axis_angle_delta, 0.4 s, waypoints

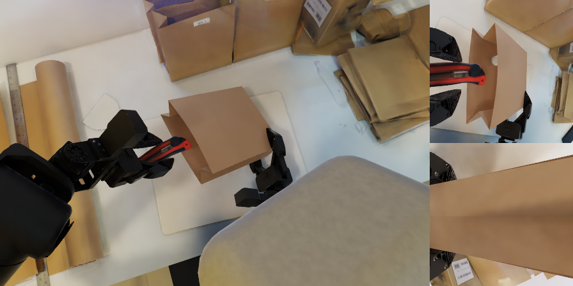R 356 -142 79, 96 -12 -27, 16 -56 81, 68. L 346 117 248, 17 -58 -80, -96 -28 0, 44. Camera 155 58 909, 26 -8 -96, -30 -95 0

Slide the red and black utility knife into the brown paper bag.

right position: 0.0 0.0 0.0; rotation: -0.64 -0.07 0.77 0.1; gripper: 2.7
left position: 0.5 -1.8 -1.2; rotation: -0.16 -0.98 -0.15 0.2; gripper: 0.0
